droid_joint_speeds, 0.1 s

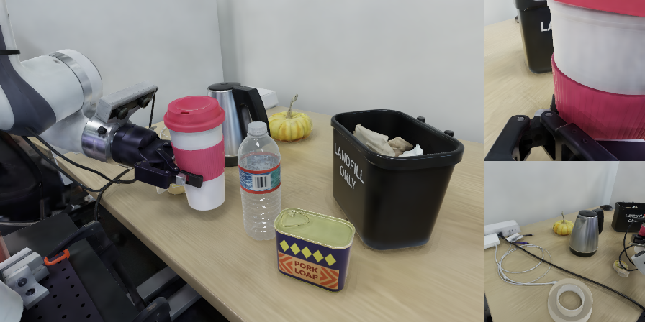R joints 12 18 20 -157 -88 100 -7, 369 -37 102, 49 -83 -26, -86 -51 1, 77. Camera 114 -413 341, 59 67 -45, 72 -69 -8

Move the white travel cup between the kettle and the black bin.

[-0.02, -0.01, -0.03, -0.01, -0.14, 0.02, -0.02, 0.59]
